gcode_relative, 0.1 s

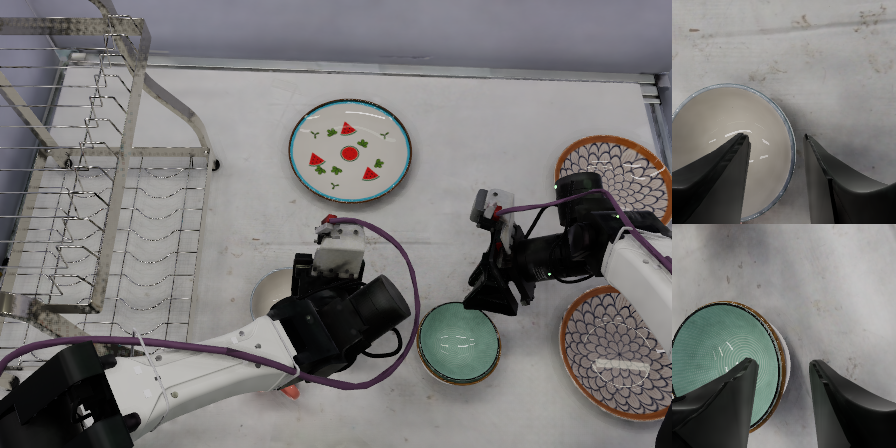R 281 -170 107, 5 79 -61, 90 -31 -32, 39. L 278 47 97, 78 9 -62, 2 -99 -13, 40. Camera -9 25 908, 43 0 -90, 3 -100 1

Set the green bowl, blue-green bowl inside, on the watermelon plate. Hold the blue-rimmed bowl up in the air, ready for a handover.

T1 G91 G1 X0.4 Y-0.1 Z-0.1 A0.0 B0.0 C0.0 S40.4
T2 G91 G1 X-0.3 Y-0.1 Z0.2 A0.0 B0.0 C0.0 S39.9
